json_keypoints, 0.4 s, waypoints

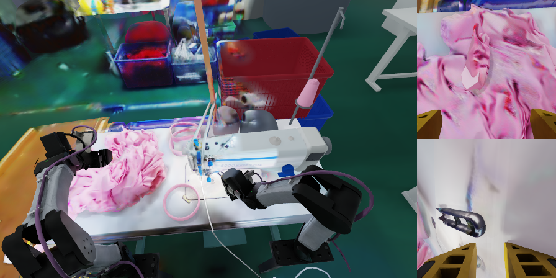R 291 -75 113, 65 28 -70, -64 -29 -71, 18. L 367 426 287, 69 -4 -72, -5 -100 1, 68. Camera -91 11 907, 62 -3 -78, -8 -100 -3
{"right": {"points": [212.2, -108.9, 197.8, 302.8, -69.6, 127.0, 278.3, -80.8, 99.8]}, "left": {"points": [283.5, 431.1, 373.8, 364.5, 382.2, 288.0, 368.8, 469.7, 286.9]}}

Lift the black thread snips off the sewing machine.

{"right": {"points": [219.6, -102.7, 197.7, 315.6, -72.4, 129.5, 290.5, -82.0, 101.1]}, "left": {"points": [283.5, 431.1, 373.8, 364.5, 381.6, 288.1, 368.9, 469.8, 287.0]}}
